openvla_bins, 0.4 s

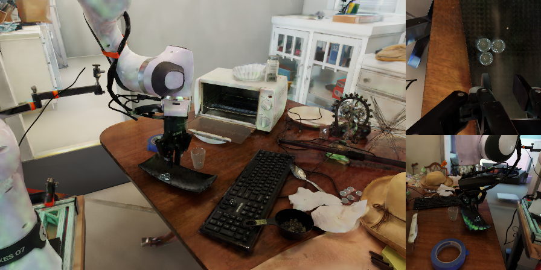R -93 87 860, -8 94 32, 66 -19 73, 30. Camera 542, -1 -89 -46

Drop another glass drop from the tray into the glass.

124 138 129 127 129 130 89
